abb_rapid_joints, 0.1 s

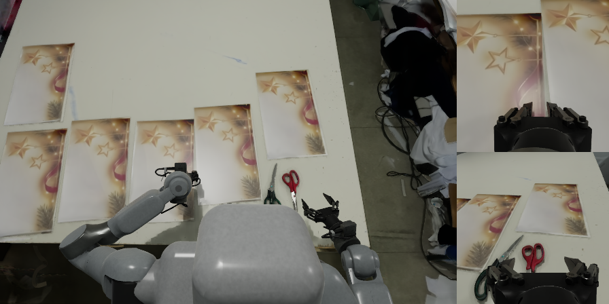R joints 43 -61 -107 137 42 -19 -17, 290 -328 146, 77 23 -59, 27 -96 -3, 89. L joints 41 -44 19 -119 -103 33 -77, 420 167 43, 49 1 -87, 5 -100 1, 28. Camera 32 -2 1233, 38 0 -93, 1 -100 0
T_ROB_R: MoveAbsJ [42.9,-60.9,-107.2,137.4,41.9,-19.4,-16.8], vmax, fine, tool0;
T_ROB_R: g_MoveTo 89.4;
T_ROB_L: MoveAbsJ [41.0,-43.6,19.0,-119.0,-102.6,32.5,-76.9], vmax, fine, tool0;
T_ROB_L: g_MoveTo 28.1;

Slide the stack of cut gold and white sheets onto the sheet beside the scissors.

T_ROB_L: MoveAbsJ [38.1,-42.7,22.3,-118.4,-103.5,30.8,-77.0], vmax, fine, tool0;
T_ROB_L: g_MoveTo 28.0;
